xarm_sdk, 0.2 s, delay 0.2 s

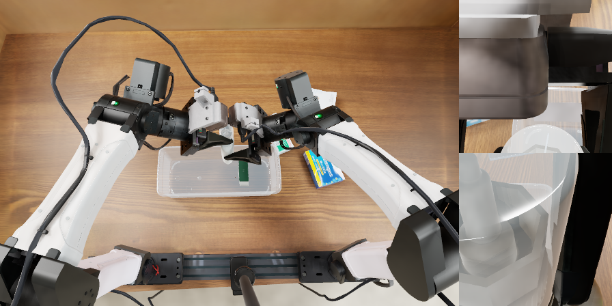R 285 28 188, -3 88 -48, 100 3 -1, 84. L 276 34 246, 1 -86 -50, -100 -3 3, 29. Camera 61 30 788, 30 -1 -95, -1 -100 0
right.set_servo_cartesian([285.3, 27.9, 188.3, -178.5, -61.5, 90.4])
right.set_gripper_position(748)
left.set_servo_cartesian([275.8, 34.4, 246.1, 176.6, -59.7, -85.3])
left.set_gripper_position(262)

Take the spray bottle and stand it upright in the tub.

right.set_servo_cartesian([287.3, 15.7, 205.1, -181.1, -62.3, 93.2])
right.set_gripper_position(749)
left.set_servo_cartesian([279.7, 34.7, 246.1, 178.8, -59.5, -86.7])
left.set_gripper_position(217)
